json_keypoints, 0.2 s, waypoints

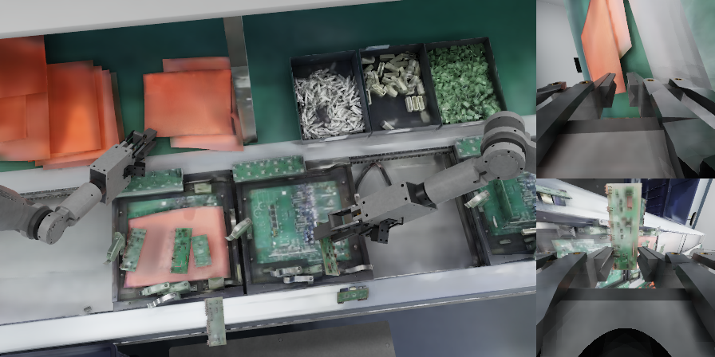R 315 -98 280, 0 68 -74, -3 74 68, 34. L 631 258 147, 75 -43 -50, -44 25 -87, 16. Camera 18 53 1238, 40 -5 -91, -12 -99 0
{"right": {"points": [315.0, -179.2, 368.7, 315.3, -118.0, 262.0, 313.8, -78.2, 298.5]}, "left": {"points": [540.8, 309.1, 207.0, 623.1, 262.3, 131.1, 639.0, 253.4, 162.6]}}

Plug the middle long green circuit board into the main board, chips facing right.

{"right": {"points": [317.9, -180.0, 367.7, 318.3, -115.4, 264.2, 317.2, -82.9, 293.9]}, "left": {"points": [525.0, 318.2, 215.7, 608.2, 272.2, 140.2, 623.7, 263.1, 171.7]}}
